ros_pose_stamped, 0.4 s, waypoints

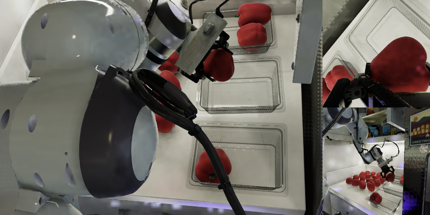R 582 -193 130, 8 -51 -85, -59 67 -46, 76. Camera -34 -200 848, 57 18 -80, 1 -98 -21
pose: {position: {x: 0.5819, y: -0.1925, z: 0.1299}, orientation: {x: 0.309, y: -0.912, z: 0.266, w: 0.047}}
gripper: {position: 0.0759}

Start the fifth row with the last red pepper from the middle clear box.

pose: {position: {x: 0.5234, y: -0.0395, z: 0.1724}, orientation: {x: 0.302, y: -0.915, z: 0.265, w: 0.048}}
gripper: {position: 0.0352}
